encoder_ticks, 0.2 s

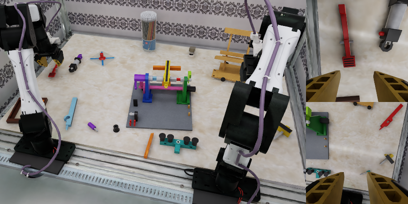R joints -15 66 77 -79 -10 -24, 230 -336 245, 39 7 -92, 17 -98 0, 35. L joints 28 120 97 -65 6 15, 377 466 68, 6 -6 -100, 18 -98 7, 51. Camera -433 -181 755, 69 17 -70, 23 -97 -1
1873,2800,2923,1149,1935,1776,35,2364,3417,3156,1310,2111,2221,51

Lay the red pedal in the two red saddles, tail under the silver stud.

1871,2796,2922,1162,1928,1770,36,2377,3455,3186,1276,2078,2196,52
